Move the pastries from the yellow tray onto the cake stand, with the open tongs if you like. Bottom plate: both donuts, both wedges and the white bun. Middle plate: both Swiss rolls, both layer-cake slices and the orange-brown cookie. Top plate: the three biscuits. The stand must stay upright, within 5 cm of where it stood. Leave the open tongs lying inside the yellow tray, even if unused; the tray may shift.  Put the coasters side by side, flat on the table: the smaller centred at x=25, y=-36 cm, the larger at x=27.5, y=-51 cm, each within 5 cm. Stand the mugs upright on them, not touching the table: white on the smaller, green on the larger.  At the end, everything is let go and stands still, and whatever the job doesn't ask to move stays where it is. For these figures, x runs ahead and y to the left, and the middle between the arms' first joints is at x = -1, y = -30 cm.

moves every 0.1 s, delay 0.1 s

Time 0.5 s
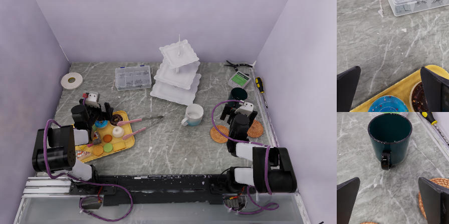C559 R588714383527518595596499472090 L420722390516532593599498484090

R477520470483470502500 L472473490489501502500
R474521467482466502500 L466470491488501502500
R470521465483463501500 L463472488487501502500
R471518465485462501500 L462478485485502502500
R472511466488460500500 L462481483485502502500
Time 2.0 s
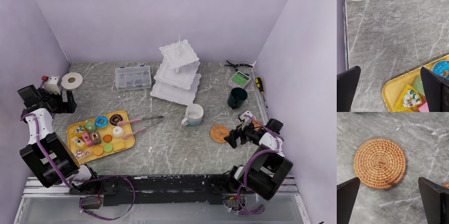C559 R578724357440550563573502568090 L383703380503561579600502494090

R490494493503478503500 L500489504503502500500
R491493494503480503500 L499489504503502500500
R491492495503483504500 L499489504503502500500
R491492496502485504500 L499492503
R493493497502488504500 L500497501
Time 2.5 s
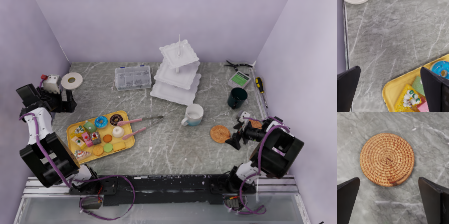C559 R578726356427551546554501584090 L383701381505560580600502492090

R494493499501490504500
R495493499500494504500 L500502500
R495492498500496504500
R495492498499498503500
R495492498499499503500
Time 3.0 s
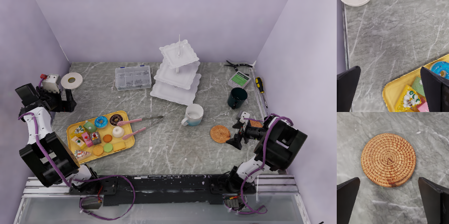C559 R578726356423549541547500588090 L383701381506560580600502491090

R496492498499499503500
R496493499499499503500
R496495499499499503500
R496497499
R497499499
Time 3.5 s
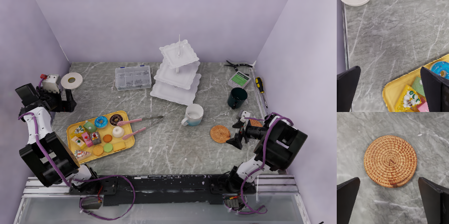C559 R577725355422549539545501589090 L383701381506560580600501491090

R498499500
hold
R499499502
hold
hold
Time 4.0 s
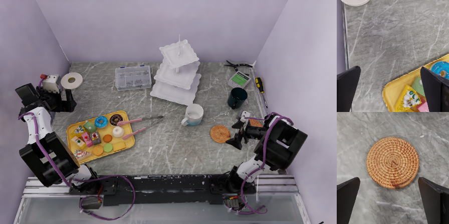C559 R576724355421548539545502589090 L383701381506560580600501491090

hold
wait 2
R502509501
R503517501
R503523500500501499500
R502526499
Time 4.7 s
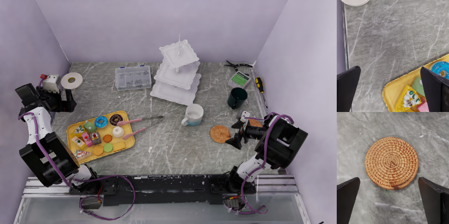C559 R577726356421547539545503589090 L383701381506560580600501491090

R501526498
R502525499
R499521502
R495516503
R491510505
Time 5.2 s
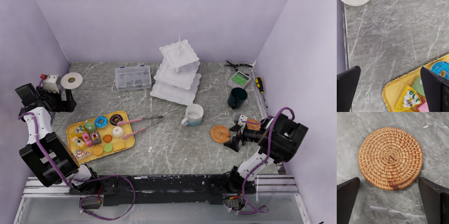C559 R576734356421547539545502589090 L383701381506560580600501491090

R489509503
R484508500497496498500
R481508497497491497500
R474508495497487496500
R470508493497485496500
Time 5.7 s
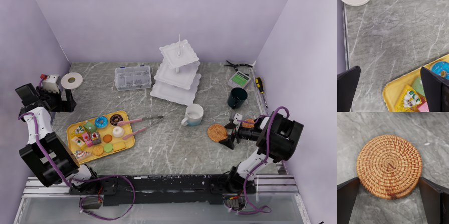C559 R569734359417544536540500592090 L383701381506560580600502492090

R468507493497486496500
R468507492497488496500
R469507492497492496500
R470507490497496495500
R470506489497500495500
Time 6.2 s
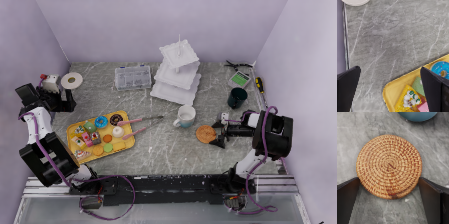C559 R555734357412543519521500598090 L383701381506560580600502492090

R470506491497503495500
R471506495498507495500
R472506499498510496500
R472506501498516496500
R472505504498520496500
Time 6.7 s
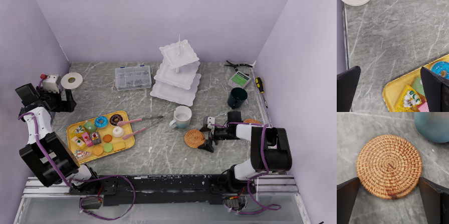C559 R540734351411544515517501599090 L383701381506560580600502492090

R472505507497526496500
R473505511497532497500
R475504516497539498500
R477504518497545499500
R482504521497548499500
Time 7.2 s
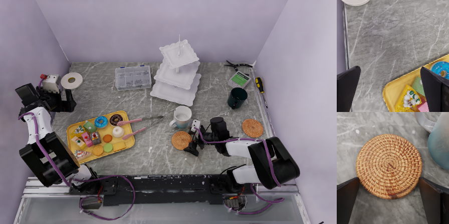C559 R523734348416546528531500595090 L383701381506560580600502492090

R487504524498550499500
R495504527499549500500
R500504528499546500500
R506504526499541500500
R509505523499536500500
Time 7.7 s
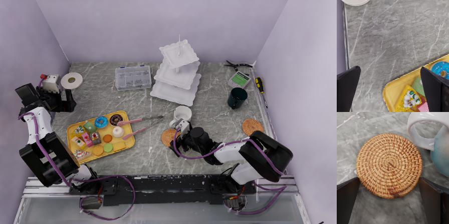C559 R511734351432547556564501577090 L383701381506560580600502492090

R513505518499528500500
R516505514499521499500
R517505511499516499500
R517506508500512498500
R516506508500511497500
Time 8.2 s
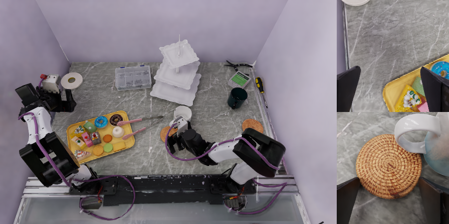C559 R509734354442546567576503565090 L383701381506560580600502492090

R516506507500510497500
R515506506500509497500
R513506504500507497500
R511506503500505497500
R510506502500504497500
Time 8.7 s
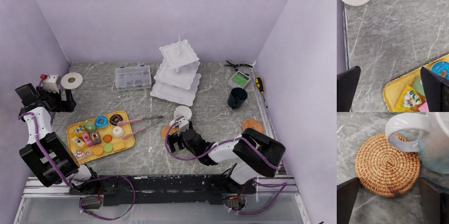C559 R511733355445546570580503561090 L383701381506560580600502492090

R510506502500504497500
R510501500500504497500
R511496498500504497500
R512490496500504496500
R513484495500503496500
R513476497500503496500
R509467498501502498500
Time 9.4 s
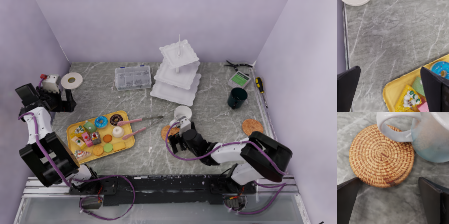C559 R515734353451552570582501557090 L383701381506560580600502492090

R505460502502502500500
R504456506502503501500
R505458507502504501500
R507459508501504500500
R510458511500504500500
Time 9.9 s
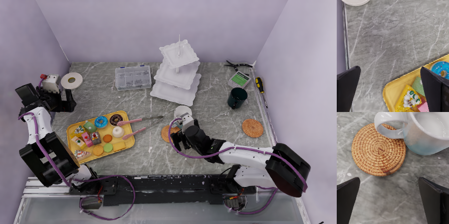C559 R519725351454557569583499556090 L383701381506560580600502492090

R511455514499504500500
R511452518497501500500
R510452520495498499500
R511453530492495497500
R511456537489492495500
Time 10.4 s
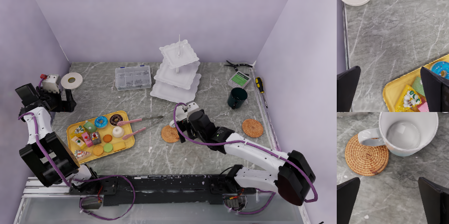C559 R525712357462564567587500549090 L383701381506560580600502492090

R510468543488490493500
R508477544488489493500
R505488537490488494500
R502492534492489495500
R499494528496491497500
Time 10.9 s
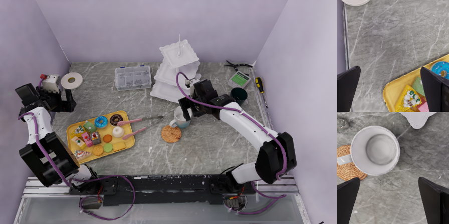C559 R531705374469579552587502549090 L383701381506560580600502492090

R497494526499493498500
R496491519503494500500
R495487515506494501500
R495484513507495503500
R494482513508495503500
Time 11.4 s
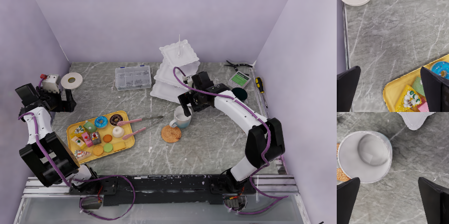C559 R532708378472586543586502551090 L383701381506560580600502492090

R494482514509495504500
R494482515509496504500
R494483514508496504500
R494484512508497503500
R495488509506498503500
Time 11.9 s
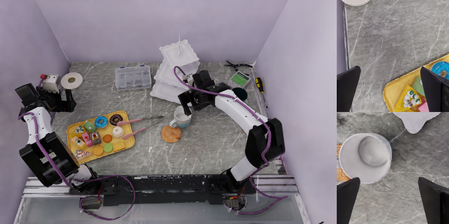C559 R532706380470584545584502554090 L383701381506560580600502492090

R497493504504499502500
R499496501
R500497499
R501498498
R501500498
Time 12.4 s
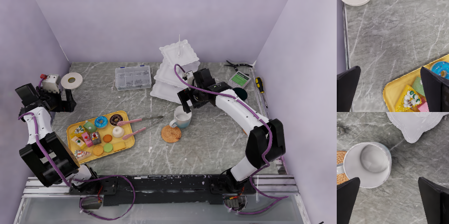C559 R530703382467581548583501555090 L383701381506560580600502492090

R501503498
R501504498
R501504498
R501504498
R501504498
R501504498
R501504498
R501504498
R501504498
R501503499
R501502499
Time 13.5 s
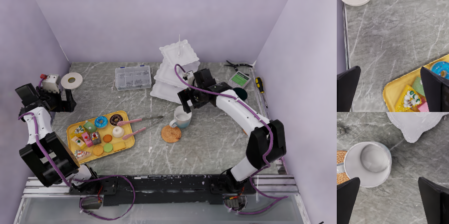C559 R530703382467581548583501555090 L383701381506560580600502492090

hold
hold
R498504503499501499460
R496508507499501499460
R494511511500501500460
R492514514500501500481
